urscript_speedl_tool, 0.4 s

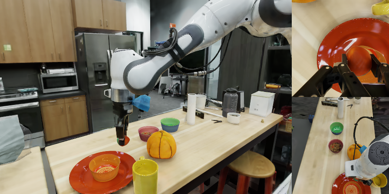R -96 328 612, -4 100 1, -5 1 -100, 41. Camera 463, 0 24 97, 100 2 0

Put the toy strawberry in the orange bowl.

speedl(in_tool([-0.083, 0.053, 0.048, 0.01, 0.02, -0.01]), a=5)
rq_move(250)
